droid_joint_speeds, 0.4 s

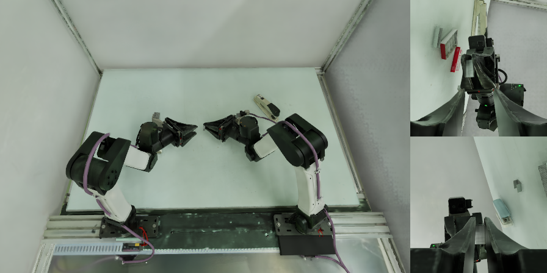R joints 30 124 47 64 -20 98, 382 24 73, 61 76 -23, -30 -4 -95, 11. L joints -18 103 27 58 27 -86, 345 85 102, 68 -69 -26, 24 -13 96, 33. Camera -104 35 867, 48 0 -88, -1 -100 -1

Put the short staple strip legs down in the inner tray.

[-0.08, -0.24, 0.17, -0.73, -0.12, -0.78, 0.91, -0.24, -0.34, 0.11, -0.73, -0.53, 0.51, 0.62]
